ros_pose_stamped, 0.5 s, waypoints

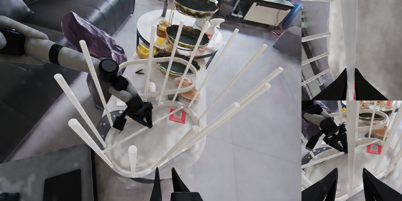R 460 -46 227, 25 91 -33, 96 -27 -1, 35. L 486 136 86, 41 -59 -70, -38 59 -72, 10. Camera 382 -58 565, 25 52 -82, 95 -28 11
right_pose: {position: {x: 0.4601, y: -0.0456, z: 0.2268}, orientation: {x: -0.653, y: -0.489, z: -0.457, w: 0.353}}
right_gripper: {position: 0.0350}
left_pose: {position: {x: 0.4864, y: 0.1358, z: 0.0861}, orientation: {x: -0.265, y: 0.883, z: -0.370, w: 0.119}}
left_gripper: {position: 0.0101}

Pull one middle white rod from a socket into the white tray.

right_pose: {position: {x: 0.4604, y: -0.0455, z: 0.2271}, orientation: {x: -0.651, y: -0.493, z: -0.459, w: 0.351}}
right_gripper: {position: 0.0361}
left_pose: {position: {x: 0.4934, y: 0.1304, z: 0.0515}, orientation: {x: -0.217, y: 0.902, z: -0.339, w: 0.157}}
left_gripper: {position: 0.0000}
